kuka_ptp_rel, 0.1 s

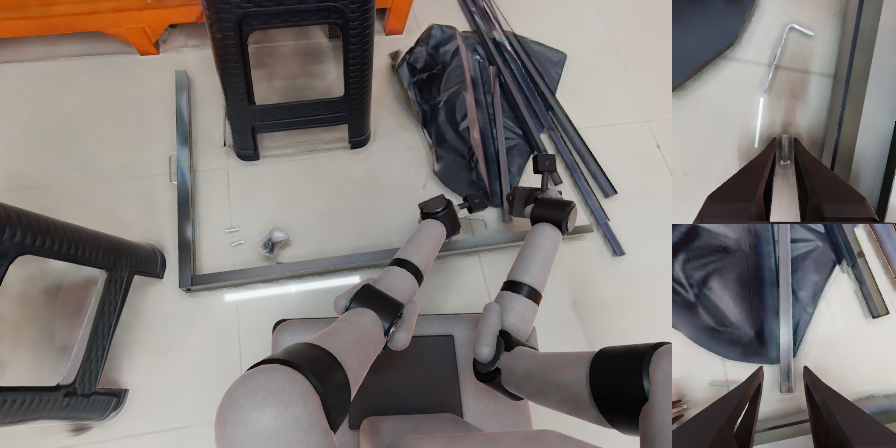R joints 8 -13 27 -103 -50 53 -47, 463 -351 78, 49 -5 -87, -10 -99 0, 40. L joints -7 -24 -30 -46 -53 35 -47, 413 -177 14, -1 -39 -92, -97 -23 11, 18. Camera 148 147 929, 30 -6 -95, -5 -100 5

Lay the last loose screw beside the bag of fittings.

R: GRIP(39.8)
L: GRIP(16.6)
